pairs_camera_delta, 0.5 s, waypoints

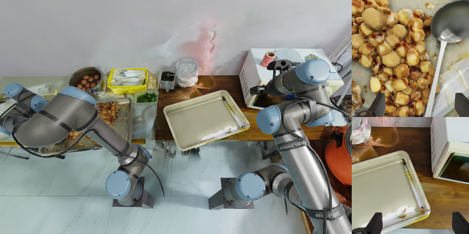R 400 -111 794, 2 5 100, 100 -2 -2, 88. L -786 11 1099, 1 49 87, -62 69 -38, 88. Camera 1046, -1 -52 -85

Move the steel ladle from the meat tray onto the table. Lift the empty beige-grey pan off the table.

L: position x=-34 y=+40 z=+34 rotation rx=-2.1 ry=+6.4 rz=+10.5
